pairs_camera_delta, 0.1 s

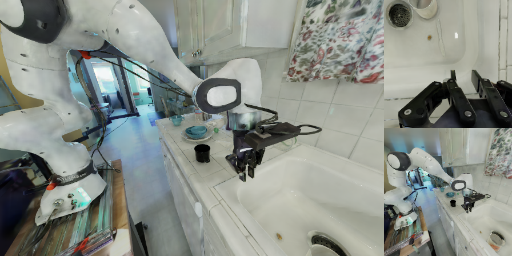R 181 156 401, 16 95 27, -93 23 -29, 32. Camera 585, -7 -92 -38

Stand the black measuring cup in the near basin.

position x=-33 y=-30 z=+27 rotation rx=+4.3 ry=+3.8 rz=+2.8 grip=+1
